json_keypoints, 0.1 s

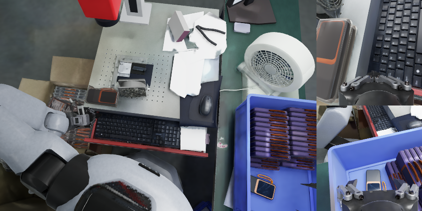R 263 -489 189, -6 57 -82, 99 11 0, 87. L 213 359 -51, 44 -11 -89, -80 -51 -33, 0. Camera 128 -16 937, 26 13 -96, 46 -89 0
{"right": {"points": [270.1, -557.5, 288.0, 210.0, -495.0, 189.4, 316.0, -483.7, 189.5]}, "left": {"points": [160.6, 371.8, 55.9, 205.2, 353.7, -54.4, 221.2, 363.9, -47.8]}}

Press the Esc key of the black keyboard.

{"right": {"points": [270.1, -557.8, 287.9, 209.6, -495.3, 189.4, 316.2, -483.9, 189.5]}, "left": {"points": [158.7, 370.1, 64.7, 203.2, 351.7, -45.7, 219.2, 361.8, -39.1]}}
